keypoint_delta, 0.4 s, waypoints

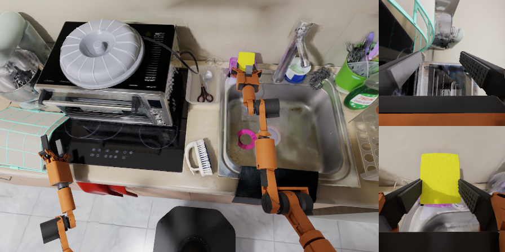R 222 788 645, 12 42 90, 99 1 -14, 60. L -571 773 301, -40 -10 91, -7 -99 -14, 71. Camera 1037, -3 91 41, 100 4 0

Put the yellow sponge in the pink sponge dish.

R499497519514498500493498501 L500500500500496499500504501
